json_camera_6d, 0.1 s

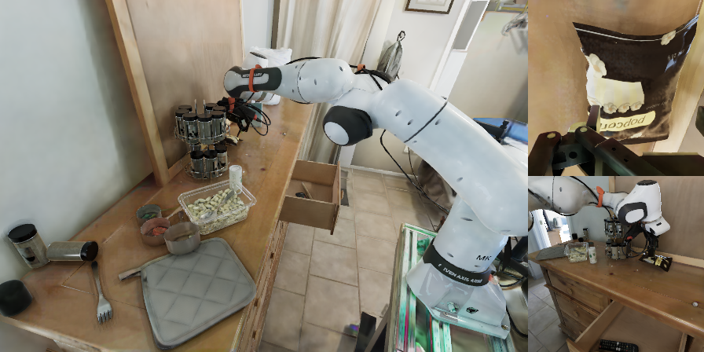R -158 -190 1110, -40 69 60, -91 -39 -16, 87. Camera 505, 5 -85 -53
{"arm": {"position": [-0.158, -0.190, 1.110], "rotation": [-0.121, 0.610, -0.783, -0.907, -0.388, -0.162], "gripper": 0.087}}

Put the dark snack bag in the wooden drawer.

{"arm": {"position": [-0.163, -0.183, 1.117], "rotation": [-0.111, 0.615, -0.780, -0.906, -0.385, -0.175], "gripper": 0.088}}
